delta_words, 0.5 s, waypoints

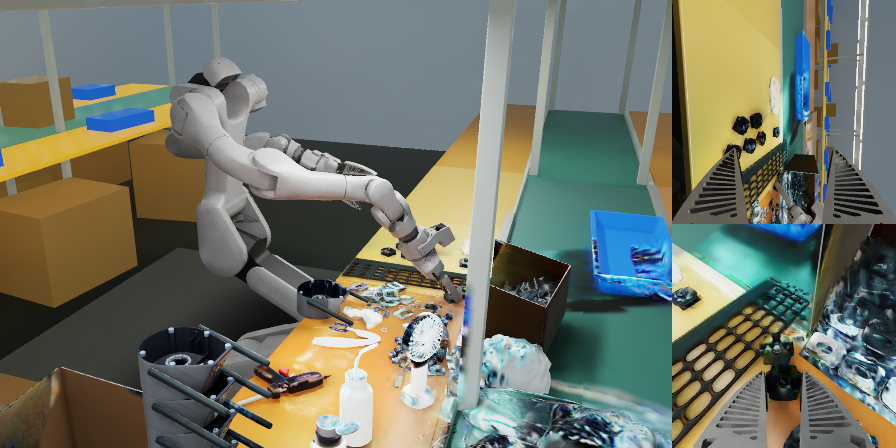R 323 794 1605, 54 81 20, 34 0 -94, 46. L 100 621 2020, 87 38 -31, 35 -93 -14, 119. Camera 813, 0 34 94, 100 0 0

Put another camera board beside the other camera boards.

R left 4 up 50 away 2 tipaway 0 close 10
